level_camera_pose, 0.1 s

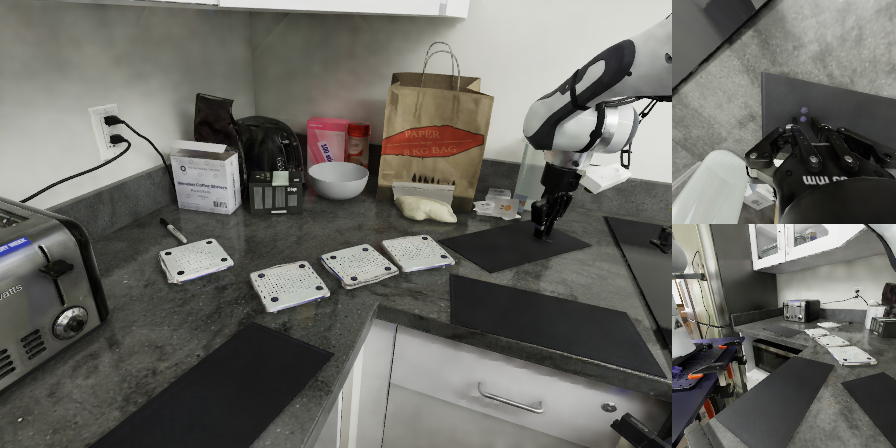R 497 428 818, 0 100 1, -82 0 -58, 28. Camera 447, 1 46 89, 100 -3 0
R624607454500600501418500442028

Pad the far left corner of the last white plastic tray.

hold
